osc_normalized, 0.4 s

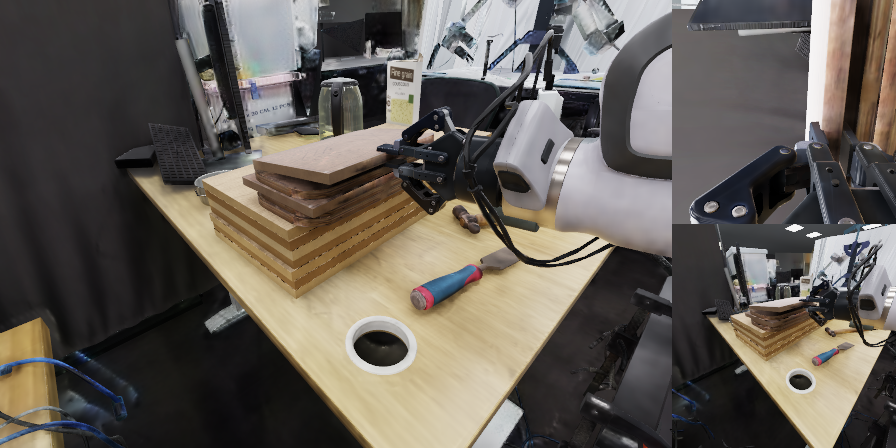R 469 196 210, 99 12 -7, -7 1 -100, 15. Camera 164 513 357, 70 -51 -50, -61 -79 -4

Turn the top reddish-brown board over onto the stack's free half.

[0.073, -0.125, 0.296, 0.085, 0.347, -0.255, 1.00]
